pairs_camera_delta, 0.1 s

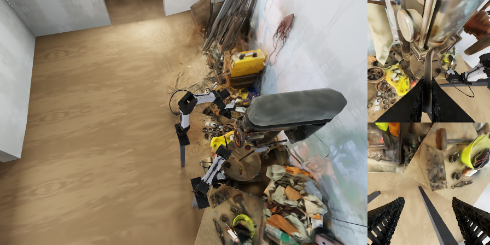R 276 530 1585, 26 69 68, 23 64 -74, 94. L 358 -41 1400, 61 75 24, -47 59 -65, 13. Camera 1599, 0 -50 -87

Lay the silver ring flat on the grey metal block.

R: position x=+15 y=-68 z=-16 rotation rx=+13.9 ry=+6.1 rz=+4.6 grip=-5 | L: position x=+3 y=-5 z=-9 rotation rx=+2.7 ry=+4.9 rz=+0.1 grip=-7
